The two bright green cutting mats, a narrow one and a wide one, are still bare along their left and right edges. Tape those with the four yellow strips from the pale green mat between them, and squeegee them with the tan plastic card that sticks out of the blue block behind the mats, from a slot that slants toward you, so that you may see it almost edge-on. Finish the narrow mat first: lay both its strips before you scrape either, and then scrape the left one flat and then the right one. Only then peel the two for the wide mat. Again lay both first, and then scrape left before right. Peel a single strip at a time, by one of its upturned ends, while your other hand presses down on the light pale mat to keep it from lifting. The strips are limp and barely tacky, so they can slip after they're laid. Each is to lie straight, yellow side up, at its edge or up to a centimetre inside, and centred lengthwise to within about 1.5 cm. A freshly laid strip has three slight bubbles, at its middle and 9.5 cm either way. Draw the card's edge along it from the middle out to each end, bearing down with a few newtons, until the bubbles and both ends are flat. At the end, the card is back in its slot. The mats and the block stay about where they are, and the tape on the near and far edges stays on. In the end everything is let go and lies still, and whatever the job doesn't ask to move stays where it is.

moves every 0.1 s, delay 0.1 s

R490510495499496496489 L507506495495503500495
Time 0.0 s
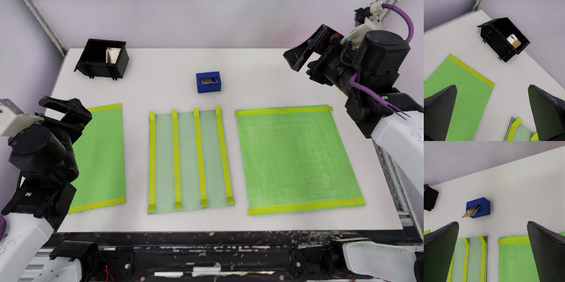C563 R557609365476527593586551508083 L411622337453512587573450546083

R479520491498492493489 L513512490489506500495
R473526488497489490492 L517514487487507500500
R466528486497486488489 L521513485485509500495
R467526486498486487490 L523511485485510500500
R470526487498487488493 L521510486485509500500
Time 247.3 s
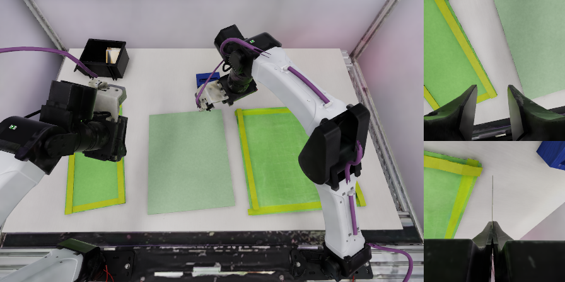C563 R526649368494596527456473586001 L443638317512586550597501474035

R537498482497512499500
R542493482499515500500
R541491483500516501500
R538494483500516501500
R538497483499516500500
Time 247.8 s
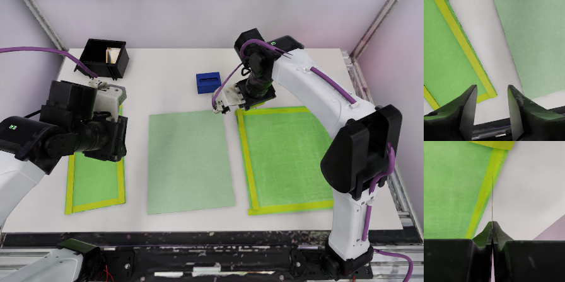C563 R540648361498597523467478592001 L443638317512586550597501474035

R539500482498516499500
R539501483498516499500
R541501482498516499500
R542502482498517499500
R540502482498516498500
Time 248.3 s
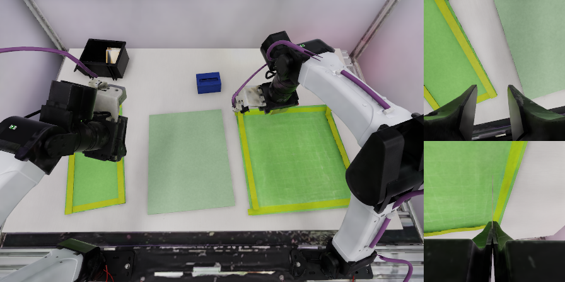C563 R556648353502598520483480597001 L443638317512586550597501474035

R540505482498516498500
R540507481498516498500
R540508481497515498500
R541509482498516498500
R541510483498515498500
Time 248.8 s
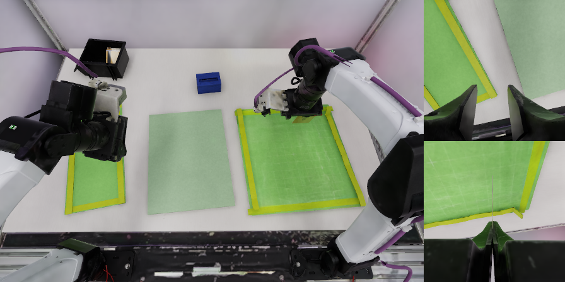C563 R572649346506598517501483599001 L443638317512586550597501474035

R540511482498515498500
R540511483497515498500
R540511483497515498500
R537511484497514498500
R527510487498510498500
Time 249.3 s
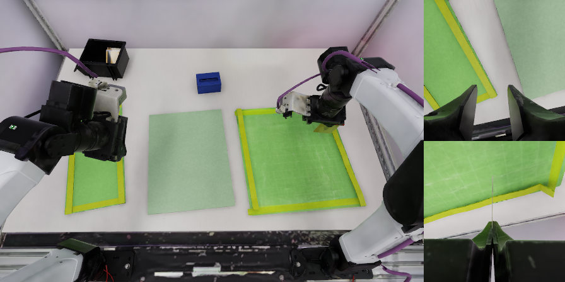C563 R588652339510599512518486597001 L443638317512586550597501474035

R522508489498509498500
R518507491499507498500
R518506492498507498500
R517507491498507498500
R515506493498506498500
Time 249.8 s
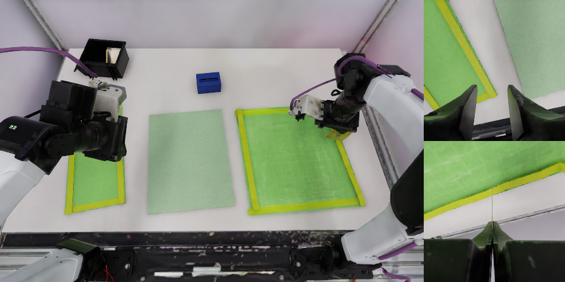C563 R596654335511599510527487595001 L443638317512586550597501474035

R512506493498505499500
R511505493498505499500
R511505494498505499500
R510505493498504499500
R508505494497504499500
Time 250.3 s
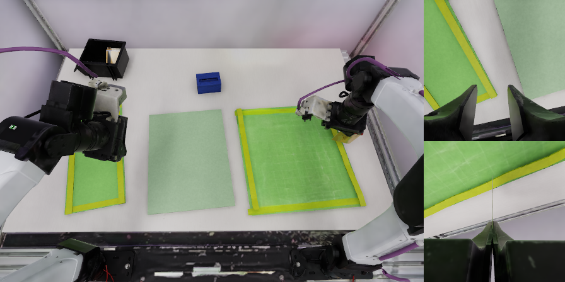C563 R601655333512599509532487594001 L443638317512586550597501474035

R506505495497503499500
R504504496498502499500
R502504497498502499500
R502504497498502499500
R502504497498502499500
R502504497498502499500
R502504497498501499500
R501504497
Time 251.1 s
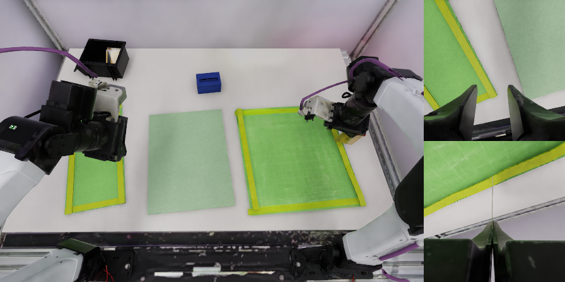C563 R602655333513599509534487593001 L443638317512586550597501474035

R501504497
R500503498
R500503499
hold
hold
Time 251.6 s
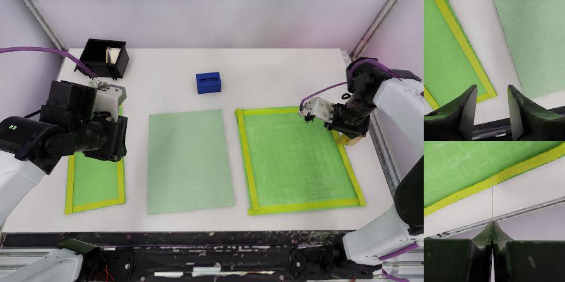C563 R602655332514599508534488593001 L443638317512586550597501474035

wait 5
R500504500
R500507500
R500509500
R500509501
R500508502
R500508503
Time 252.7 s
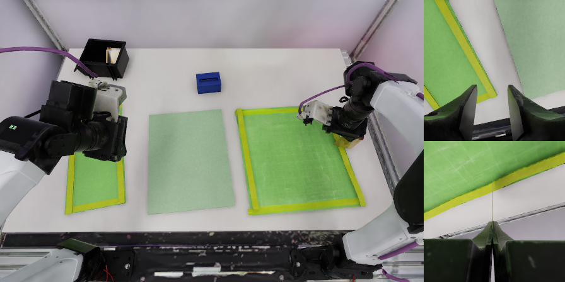C563 R602658331513599506535489593001 L443638317512586550597501474035

R500508503
R500509503
R500509503
R500510503
R500500500
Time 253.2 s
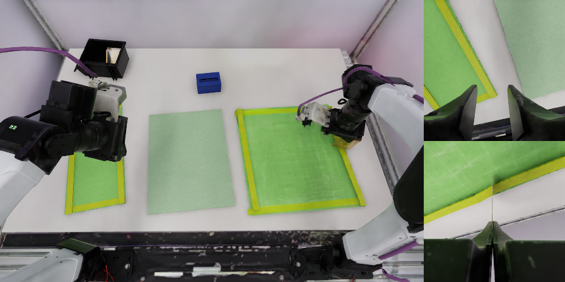C563 R602661331514599507535488593000 L443638317512586550597501474035

hold
R500499500
R499498500
R499497500
R499496500
R499496500
R498495499
R498494499
R498493499
R498492500
R498491500
R498491500
R498492500
R498494500502500501500
R498494489
R498495477
R498495465
R498495458
R498497459
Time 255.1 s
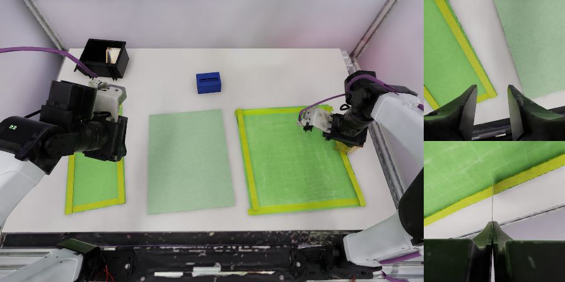C563 R603660326514599509535486592000 L443638317512586550597501474035

R498497462
R498499463
R499500464
R499501464500497502500
R499500463500497503500
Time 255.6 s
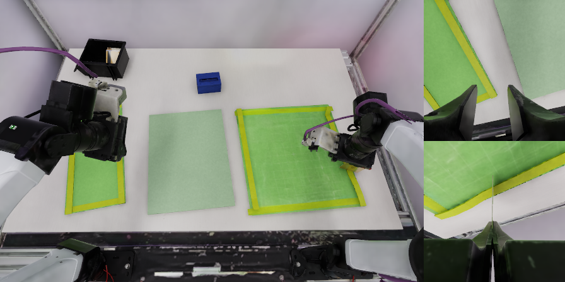C563 R603660311515598509537486592000 L443638317512586550597501474035

R499500461500496506500
R499500461501496508500
R497501463499495508500
R494501468499494506500
R492501472498494505500
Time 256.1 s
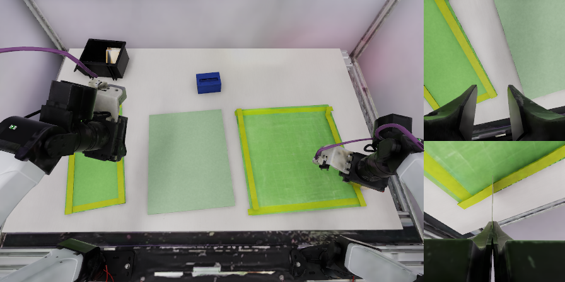C563 R606660297512598512539484591000 L443638317512586550597501474035

R491502472498494504500
R492502471498495504500
R492502471498495504500
R492503468496496504500
R491505466495496504500
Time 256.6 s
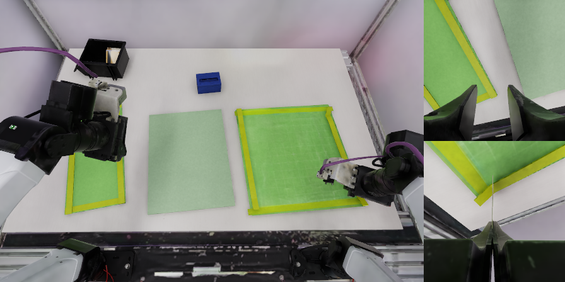C563 R606660290512598516537481591000 L443638317512586550597501474035

R491493474495496504500
R490481481495496505500
R491469489495496505500
R494459499499496503500
R496467502501496502500
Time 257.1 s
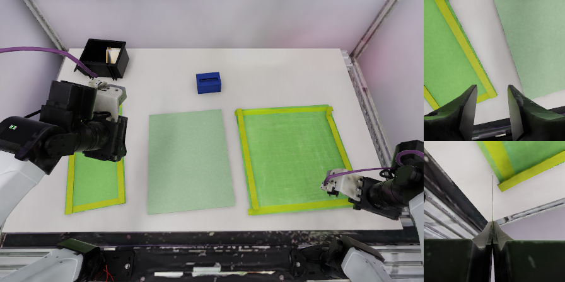C563 R605656282510599510537487592001 L443638317512586550597501474035

R495483499500497503500
R494494498499497503500
R495496500500497502500
R500500500500500500500
R500500500
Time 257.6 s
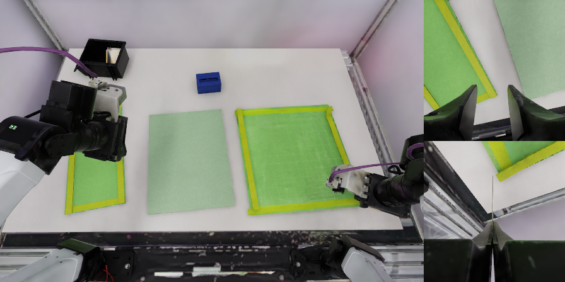C563 R605651281509599509537488592001 L443638317512586550597501474035

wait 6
R499498516502499501500
R499496531503499501500
R499495544504499501500
R500492540505499500500
R501490545508500499500
R501489546510500499500
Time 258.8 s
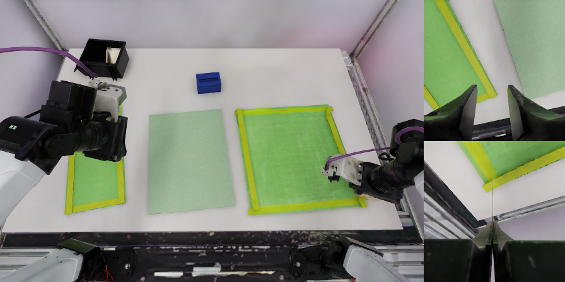C563 R604653289507599507536491593001 L443638317512586550597501474035

R500490555509499500500
R500496558509499500500
R499500559509499501500
R498502555510499501500
R498499545509500501500
